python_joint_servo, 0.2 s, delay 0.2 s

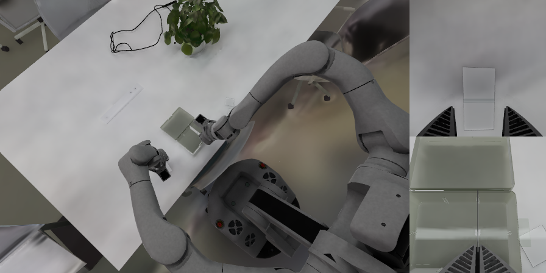R joints 53 -22 -133 -107 160 6 -49, 521 -45 57, 34 0 -94, 0 -100 0, 1. L joints -33 32 99 -60 56 -66 -33, 586 196 58, 11 -3 -99, 26 97 0, 60. Camera 308 199 1093, 18 -23 -96, -78 -63 0
right.servo_j([0.924, -0.378, -2.330, -1.864, 2.790, 0.097, -0.863])
right.gripper.move(0.001)
left.servo_j([-0.580, 0.563, 1.725, -1.055, 0.971, -1.145, -0.569])
left.gripper.move(0.060)

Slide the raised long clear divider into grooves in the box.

right.servo_j([0.905, -0.370, -2.336, -1.850, 2.779, 0.105, -0.854])
right.gripper.move(0.000)
left.gripper.move(0.061)
